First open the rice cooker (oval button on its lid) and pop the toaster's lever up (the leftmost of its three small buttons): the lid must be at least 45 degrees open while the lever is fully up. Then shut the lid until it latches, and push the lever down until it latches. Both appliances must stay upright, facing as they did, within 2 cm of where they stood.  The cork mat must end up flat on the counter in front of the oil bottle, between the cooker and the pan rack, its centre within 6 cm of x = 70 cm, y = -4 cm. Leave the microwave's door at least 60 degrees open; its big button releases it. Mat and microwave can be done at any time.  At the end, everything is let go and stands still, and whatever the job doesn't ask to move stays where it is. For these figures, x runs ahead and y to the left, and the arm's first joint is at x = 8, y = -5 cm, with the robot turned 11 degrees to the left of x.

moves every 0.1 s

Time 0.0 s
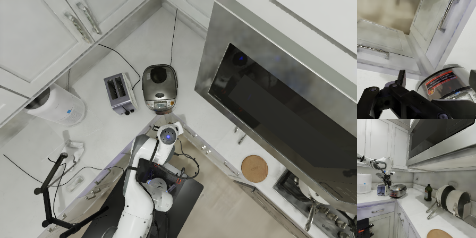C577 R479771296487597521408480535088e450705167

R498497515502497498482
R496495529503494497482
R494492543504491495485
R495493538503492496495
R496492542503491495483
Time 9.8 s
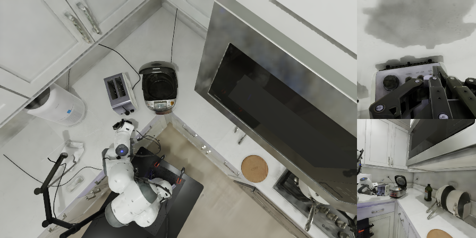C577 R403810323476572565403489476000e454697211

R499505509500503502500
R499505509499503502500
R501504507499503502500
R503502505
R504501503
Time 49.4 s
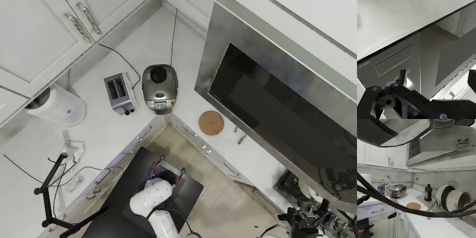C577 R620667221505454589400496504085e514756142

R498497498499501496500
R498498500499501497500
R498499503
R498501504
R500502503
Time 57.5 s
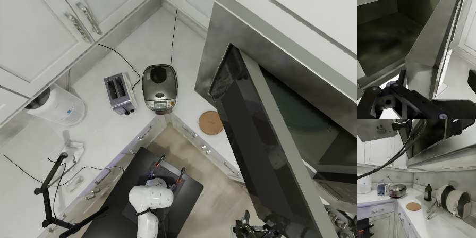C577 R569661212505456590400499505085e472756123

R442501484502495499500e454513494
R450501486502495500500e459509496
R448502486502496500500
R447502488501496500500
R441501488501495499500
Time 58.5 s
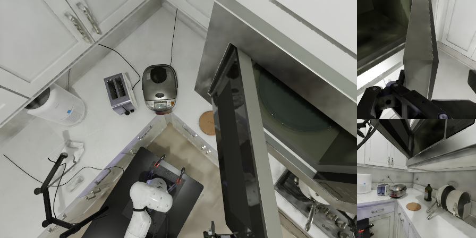C577 R539660205499455589400499498085e445759124

R449502496501496499500e454506512
R447503497501496500500
R443503499500496500500
R452503500500497500500
R449503501501496500500e455507519
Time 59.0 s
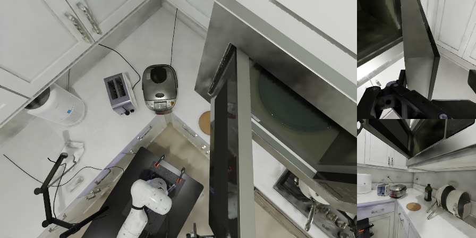C577 R525660204496455589400499495085e432760128

R446503501501495500500e452507522
R442504503501495500500
R454504504
R452504506e455507527
R449504507501496501500e455508530
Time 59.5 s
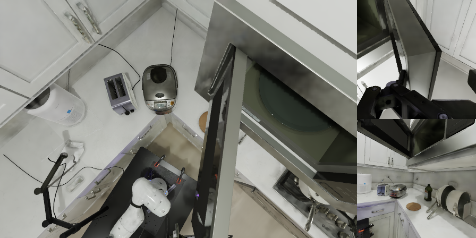C577 R510659204491455589400500490085e419760135

R449504507501496501500
R447504510500496501500
R444504511500496501500e456514536
R452504510500496501500e461509535
R467512494
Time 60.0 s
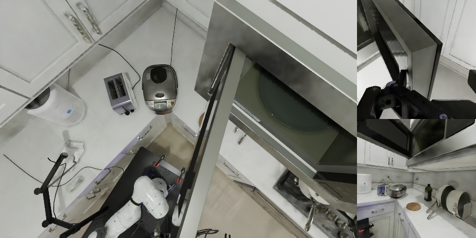C577 R494659206488455588401501486085e407761144

R483518482
R490520474e480502522
R493521473e484498519
R495520477
R498516484
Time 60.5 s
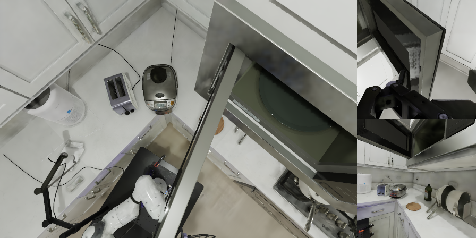C577 R492664197487452587401500485085e401762150

R499513490497501500500e489483520
R499511493497501500500e490479522
R501510494497501500500
R502508494497502500500
R501506494e493479519
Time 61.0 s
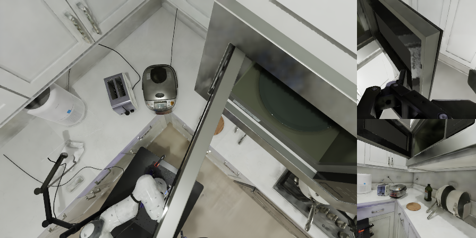C577 R492668193487453587401499485085e399758154

R500506493e494480518
R499505495
R500502498
hold
R497500501
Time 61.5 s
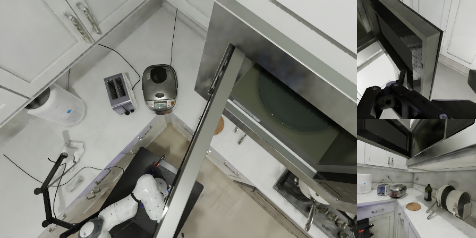C577 R493669191488454588401499485085e398754156

R496499501
R495499501
R497499500
R498500500
hold
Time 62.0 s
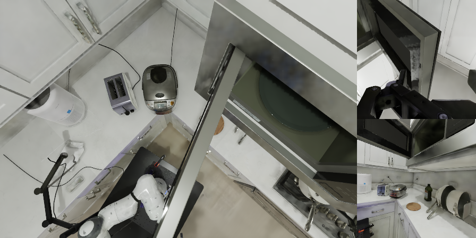C577 R492669191487454588401500486085e398754158

hold
hold
hold
hold
hold
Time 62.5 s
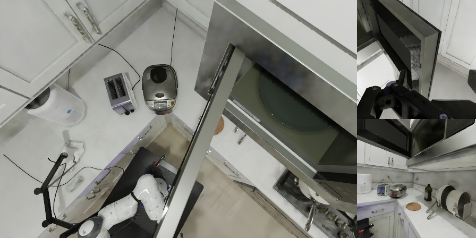C577 R492669191488454588401500486085e398753158

hold
hold
hold
hold
hold
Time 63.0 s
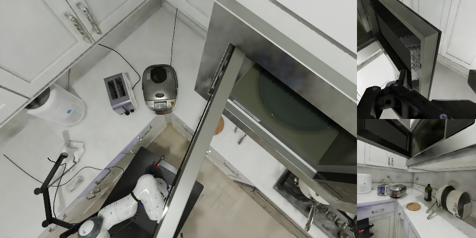C577 R492669191488454588401500486085e398753158

hold
hold
hold
hold
hold
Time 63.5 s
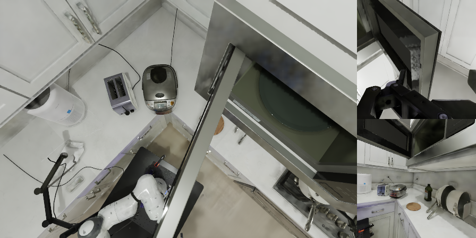C577 R492669191488454588401500486085e398753158

done
